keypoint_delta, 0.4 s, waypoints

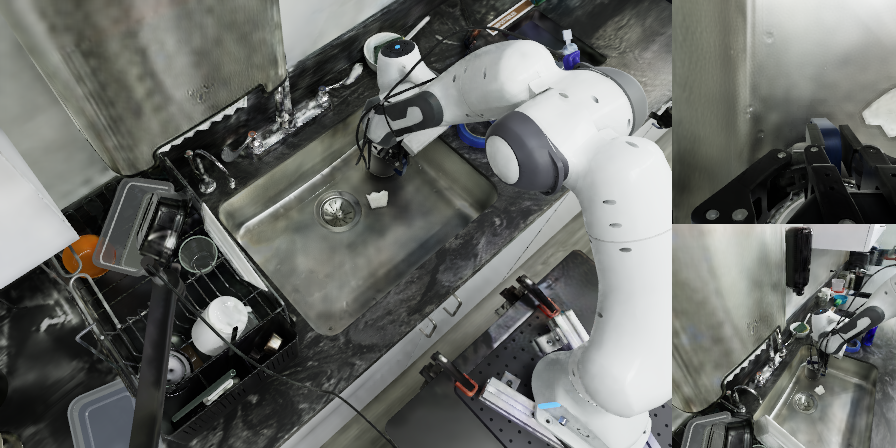R 169 1129 749, 14 98 -12, -75 3 -66, 15. Camera 1209, 0 89 46, 100 -1 0

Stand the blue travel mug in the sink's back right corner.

R497502504480503488502501509
